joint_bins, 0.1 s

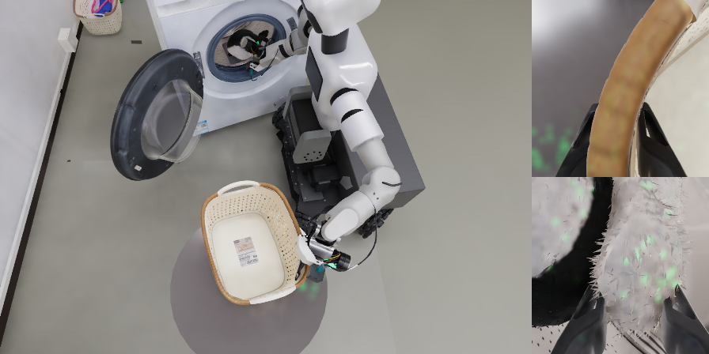R joints 11 -32 -4 33 -64 14 47, 124 -474 394, 16 -91 -39, 80 -11 59, 20. L joints 32 80 34 15 -95 31 39, 219 534 607, 47 49 -73, 82 -54 17, 14. Camera 360 616 1438, -13 -40 -91, -97 23 4

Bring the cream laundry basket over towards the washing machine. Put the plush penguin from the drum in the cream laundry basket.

128 127 128 125 127 130 131 0 130 128 134 127 131 129 132 0
